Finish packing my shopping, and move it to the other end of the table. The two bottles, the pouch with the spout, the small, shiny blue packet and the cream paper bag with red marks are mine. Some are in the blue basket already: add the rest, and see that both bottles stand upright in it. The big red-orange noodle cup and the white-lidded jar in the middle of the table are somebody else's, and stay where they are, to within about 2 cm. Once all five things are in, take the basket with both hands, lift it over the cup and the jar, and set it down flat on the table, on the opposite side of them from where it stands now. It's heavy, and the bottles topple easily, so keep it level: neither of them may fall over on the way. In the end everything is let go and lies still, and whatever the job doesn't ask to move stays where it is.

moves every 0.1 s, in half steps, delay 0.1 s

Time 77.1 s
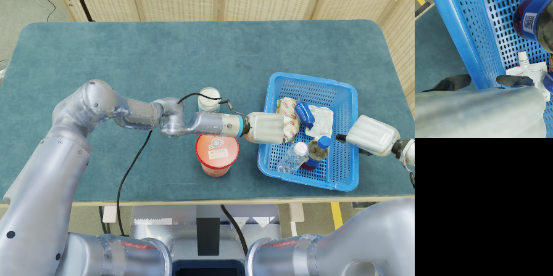C564 R611689335503599513414495552040e623603268 L549689342509599510599492488038e458603315

R493498497499498503507 L504494499499500498508
R494498499 L503496501
R494500499 L502496503
R496500501
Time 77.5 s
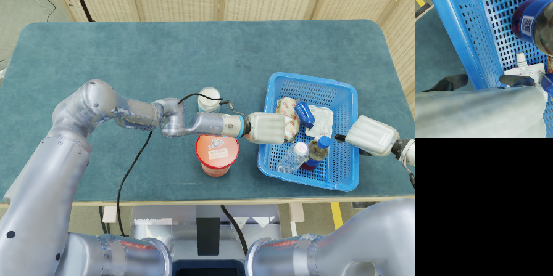C564 R610688335502599513414495551047e623603268 L549689342510599509599491488046e457603315

R502484499 L497482502
R506468498 L494466502
R514444500 L492442503
R514428500 L492428503
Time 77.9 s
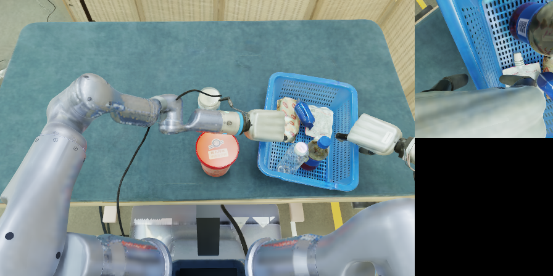C564 R610684334501599513414494550047e624599267 L548684342510599509599491488046e455599317

R528422498 L480420506
R540426494 L467422508
R540432494 L461432510
R539438497 L462440512
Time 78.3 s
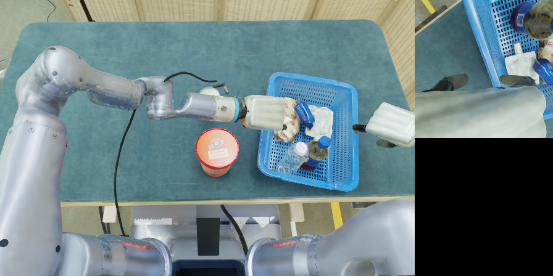C564 R615669333501599513414495551047e626588265 L544669343510599509599491488046e449586318

R529456497 L471458508
R519470499 L480472506
R507484500 L492488498
R504492502 L497496499
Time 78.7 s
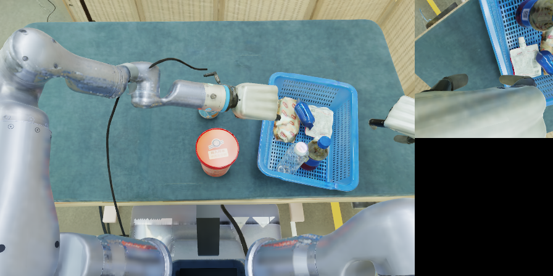C564 R620662332501599513414495551047e626584264 L539661344510599509599491488046e444578318

R501496502
R501496502
R499498503
hold
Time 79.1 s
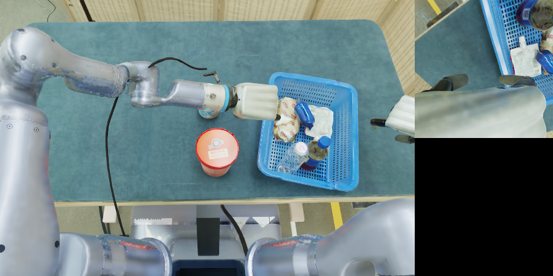C564 R620661332502599513414495551047e626584264 L538661344510599509599491488046e444578317

hold
hold
hold
hold
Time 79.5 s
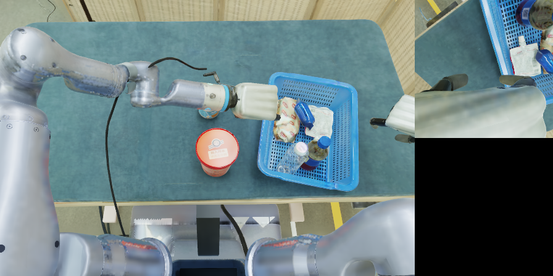C564 R620661332501599513414495551047e626584264 L538661344510599509599491488046e444578317

hold
hold
hold
hold
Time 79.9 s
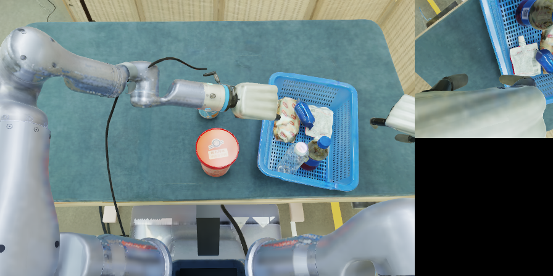C564 R620661333501599513414494551047e626584264 L538661344510599509599491488046e444578317

hold
hold
hold
hold
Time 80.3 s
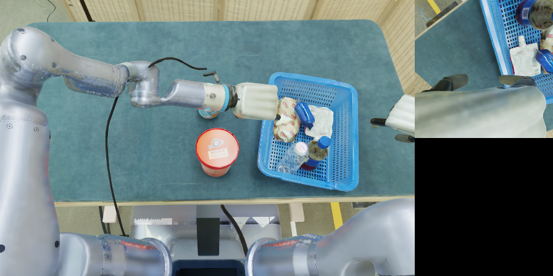C564 R620661333501599513414494551047e626584264 L538661344510599509599491488046e444578317

done
